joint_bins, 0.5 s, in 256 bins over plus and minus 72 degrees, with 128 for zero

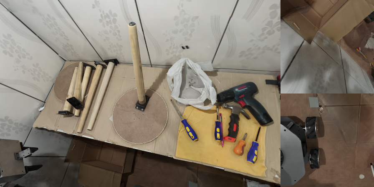R joints 129 -59 -65 -102 43 149 20, 343 -450 112, -1 0 -100, -3 -100 0, 72. L joints 46 73 -93 -114 -51 147 -8, 341 455 116, 0 3 -100, -70 -72 -2, 72. Camera 492 -126 681, 35 28 -90, 21 -95 -21

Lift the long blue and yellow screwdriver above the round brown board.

138 129 119 141 116 113 129 214 128 128 128 128 128 128 128 255
